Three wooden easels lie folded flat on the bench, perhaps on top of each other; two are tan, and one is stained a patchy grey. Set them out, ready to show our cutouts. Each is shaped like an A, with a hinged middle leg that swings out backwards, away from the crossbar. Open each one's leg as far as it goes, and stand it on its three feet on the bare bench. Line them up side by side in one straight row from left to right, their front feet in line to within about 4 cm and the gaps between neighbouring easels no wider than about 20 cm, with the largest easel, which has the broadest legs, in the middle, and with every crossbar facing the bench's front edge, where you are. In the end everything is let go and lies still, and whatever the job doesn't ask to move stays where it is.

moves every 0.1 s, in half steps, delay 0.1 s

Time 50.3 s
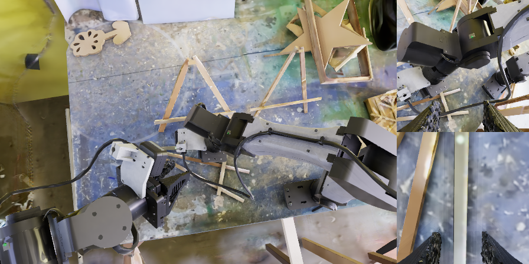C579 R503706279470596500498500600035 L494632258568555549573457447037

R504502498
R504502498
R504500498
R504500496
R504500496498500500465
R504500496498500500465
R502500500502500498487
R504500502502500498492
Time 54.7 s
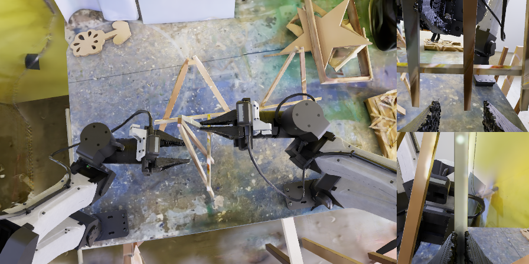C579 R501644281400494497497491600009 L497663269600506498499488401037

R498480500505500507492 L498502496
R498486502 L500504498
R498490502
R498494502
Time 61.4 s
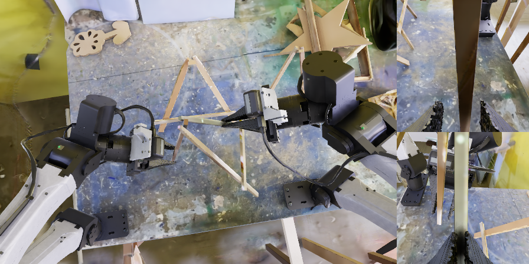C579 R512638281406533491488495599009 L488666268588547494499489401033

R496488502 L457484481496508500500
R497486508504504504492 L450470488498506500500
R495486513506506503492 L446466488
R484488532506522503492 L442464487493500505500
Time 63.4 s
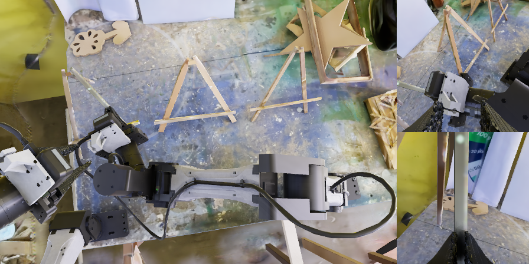C579 R450661296463515592591486539009 L455617263557559558563514424033

R511530507513530492492 L491494511506480501500
R514514500507520495492 L486498520506482501500
R510502497506514497492 L485498528506484501500
R508500497506512499492 L485498530506486503500
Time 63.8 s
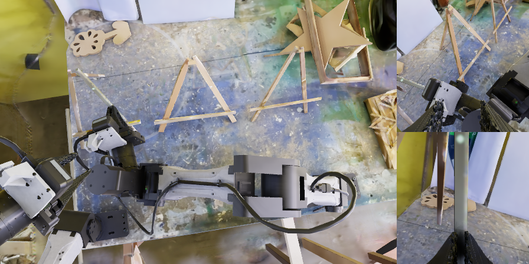C579 R450666298473511596594482529009 L456616260555558560566514426033

R508502497506512497492 L487496530506488503500
R509502495506512497492 L487498530506488503500
R510506497505512495492 L489498529506488503500
R507506495504510496492 L491498525506490503500
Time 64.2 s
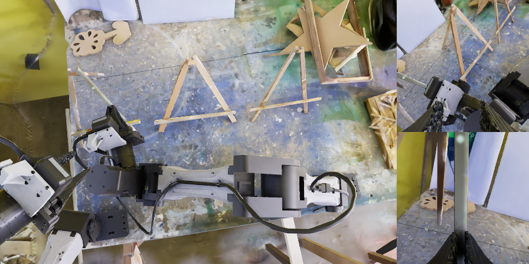C579 R450665298474510596595483528009 L455616260553558561568514428033

R506506497502508496492 L494494517504494502500
R506502499502506498492 L495494511
R506502499 L496498504
R504506500
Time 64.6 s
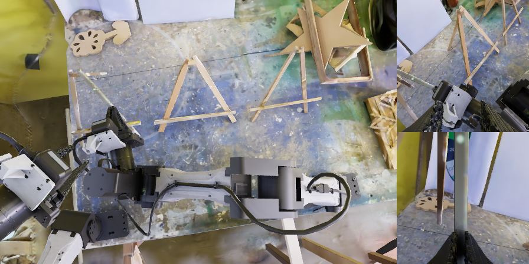C579 R451665297478509597596482523009 L454616263551557565570516431033

R500506500
R500506500
R498506500
R498504500
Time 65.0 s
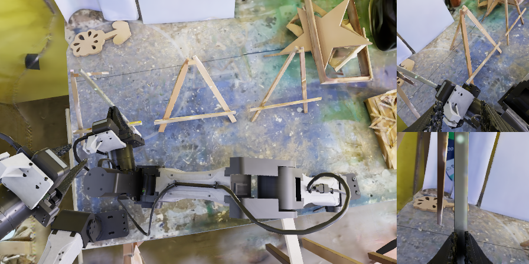C579 R451665297479509597596481522009 L454616263549557565571516432033

L504500498
L504500498
L504500498
hold
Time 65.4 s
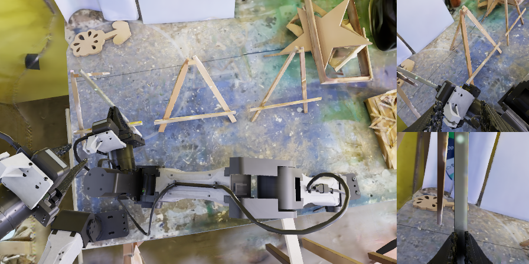C579 R451666297479509597595480522009 L454616263550557565571516432033

hold
hold
hold
R498506502
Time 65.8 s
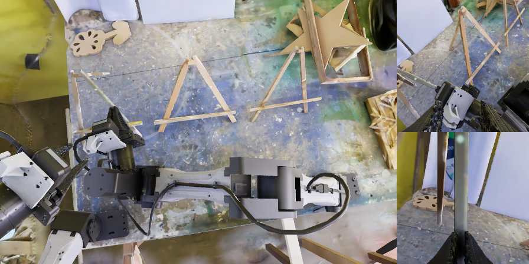C579 R451666297479509597595480522009 L454616264550557565571516431033

R499510506498498498492
R499516508
R499514508
R499516508496500500492
R499516506496500502492
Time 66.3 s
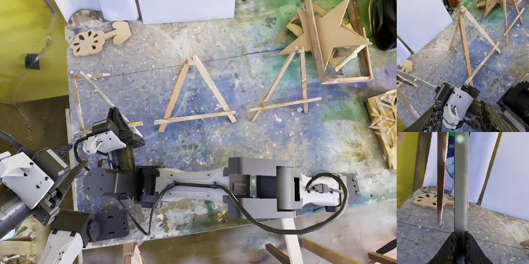C579 R451667297479509597595479523009 L454616263550557565571516431033

R499516506497500506492
R499514506497500508492
R498514504499500508492
R500516500499500506492
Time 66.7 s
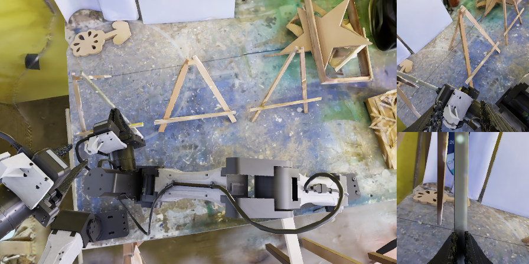C579 R451670297479510597595478523009 L454616263550557565571516431033

R500512500499500506492
R502510500499500508492
R504510500499500508492
R504512500499500506492
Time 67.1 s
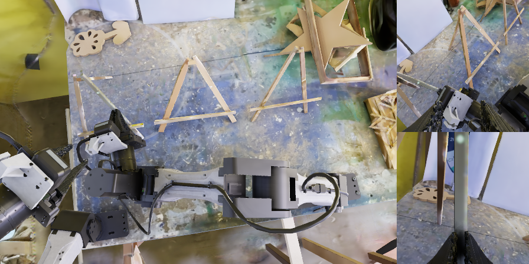C579 R451671297479511597595478523009 L454616263550557565571516431033

R504516498
R504514498
R504512498
R504508498
R504508498
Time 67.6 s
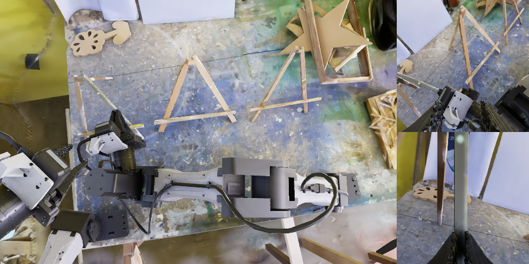C579 R451672297479511597595478523009 L454616263550557565571516431033

R504508498500500504526
R504508498500500504526
R506508499500500502519
R506508499
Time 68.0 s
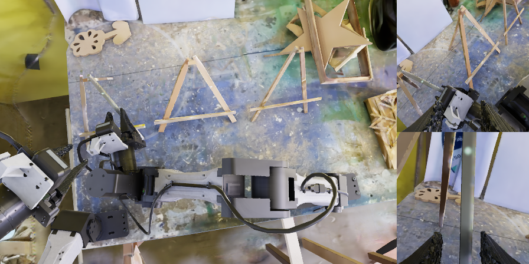C579 R451672297479510597595481523033 L454616263550557565571516431033

R504506502
hold
hold
hold
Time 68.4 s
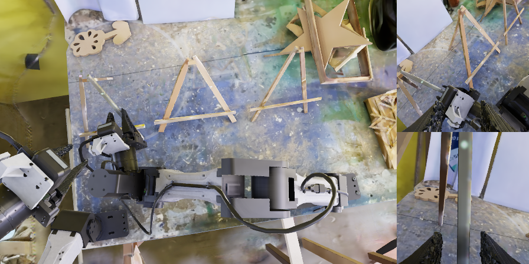C579 R451673297479510597595481523033 L454616263550557565571516431033

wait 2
R507506491500502496500
R516510480499504492500
R523502453499504490500
R530492430501506488500
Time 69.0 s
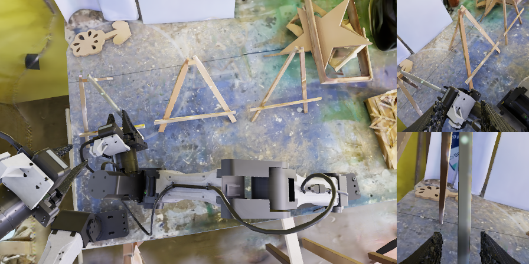C579 R452674295479511597595481523033 L454616263550557565571516431033

R530452428503504490540
R527410436503504494540
R518376466503506506540
R509350487502506520522
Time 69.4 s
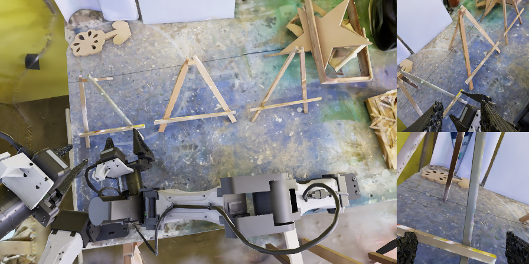C579 R454678284477513596592472526072 L454616263550557565571516431033

R506366499503506522512
R508394503502506518500
R508420503503506512500
R508430503503506510500
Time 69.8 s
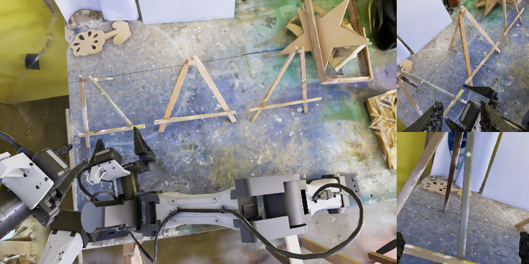C579 R454668282477513596594476526094 L454616263550557565571516431033

R508430503503506510500
R506430503503506510500
R506434503501504512500
R506446501501504510500
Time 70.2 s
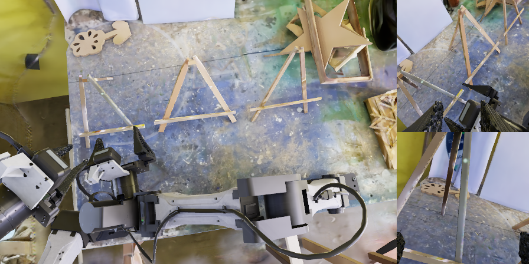C579 R454665282478512597594477524094 L454616263550557565571516431033

R504470502501502506500
hold
R500516500
R500518500
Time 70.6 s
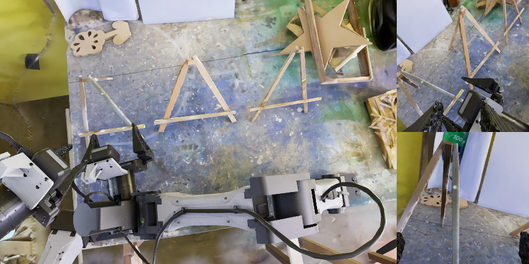C579 R454657282479510597596482523094 L454616263550557565571516431033

R500518500
R500518500
R500516500
R500516500
R500516500
R500516500
R500516500
R498514500
R496510500
R496508500
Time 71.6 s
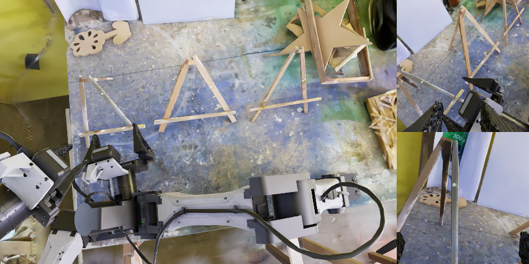C579 R455658282479510597596481523094 L454616263550557565571516431033

R496508500
R496508500
R496508500
R496508500
R498504500
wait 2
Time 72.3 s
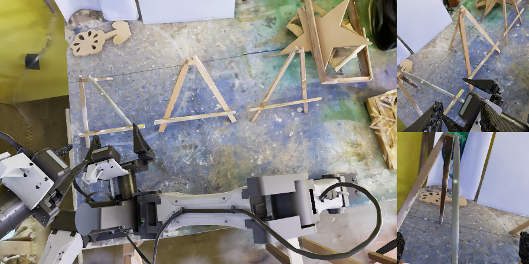C579 R455659282479510597595480523094 L454616263550557565571516431033

hold
hold
hold
hold
hold
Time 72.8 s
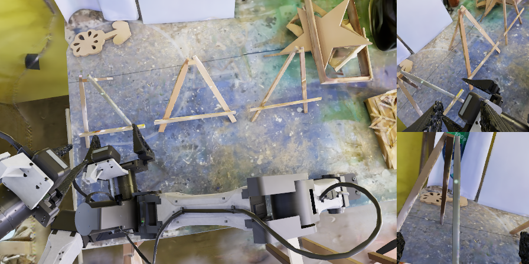C579 R454659282479510597595480523094 L454616263550557565571516431033

hold
hold
hold
hold
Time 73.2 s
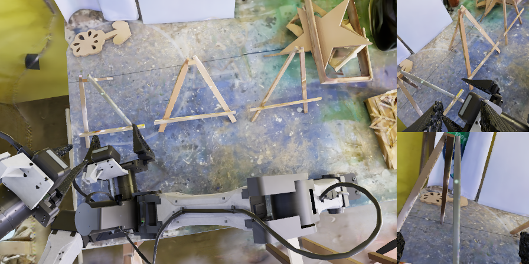C579 R454659282479510597595481523094 L454616263550557565571516431033

hold
hold
hold
hold
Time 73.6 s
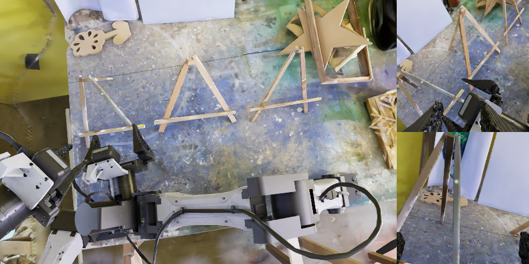C579 R454659282479510597595481523094 L454616263550557565571516431033

done
